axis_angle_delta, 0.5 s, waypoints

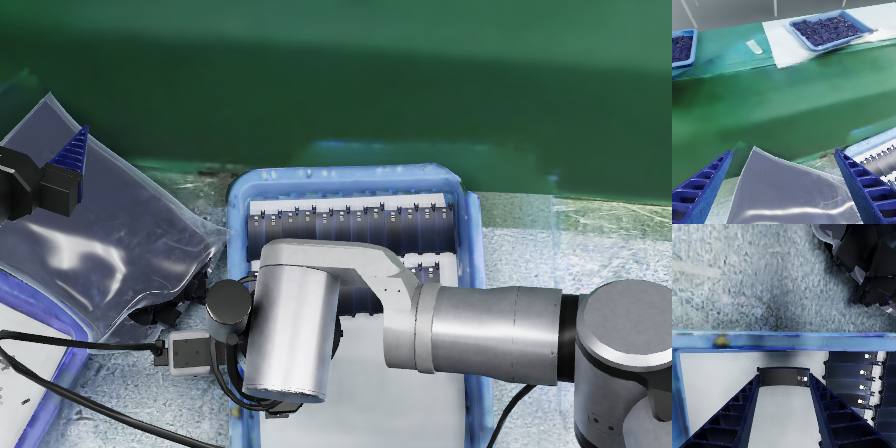R 271 94 36, -2 18 -98, 99 12 0, 51. L 445 309 265, 80 -24 -55, -28 -96 1, 103. Camera 134 24 1156, 25 1 -97, 5 -100 0

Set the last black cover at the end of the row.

right position: 6.1 -13.1 0.5; rotation: -0.10 -0.11 -0.99 1.3; gripper: 4.5
